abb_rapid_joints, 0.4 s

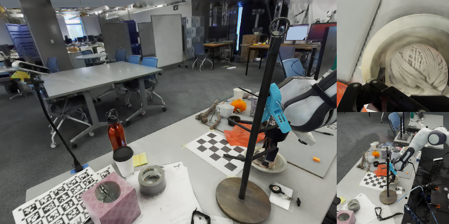R joints -28 46 12 -108 -4 158 -40, 619 -155 33, 11 10 -99, -40 91 5, 87. Camera 445 470 541, 71 -56 -44, -64 -76 -7
MoveAbsJ [-28.1,46.4,12.2,-108.3,-3.9,158.1,-39.7], vmax, fine, tool0;
g_MoveTo 87.0;

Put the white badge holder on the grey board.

MoveAbsJ [-29.6,31.4,14.2,-125.7,-1.8,163.3,-33.7], vmax, fine, tool0;
g_MoveTo 77.3;
